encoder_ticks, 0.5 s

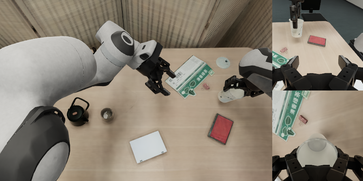R joints -52 7 29 -137 17 140 -65, 469 -402 128, 7 24 -97, -27 -93 -25, 66. L joints -8 18 -13 -117 -59 112 73, 457 -119 215, -36 -76 -55, -93 32 17, 85. Camera 121 -3 880, 42 2 -91, 2 -100 -2
1457,2133,2383,494,2236,3641,1314,66,1956,2250,1897,715,1376,3322,2876,85

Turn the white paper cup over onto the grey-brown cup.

1405,2095,2405,475,2539,3484,1081,66,1956,2250,1897,715,1376,3322,2876,85
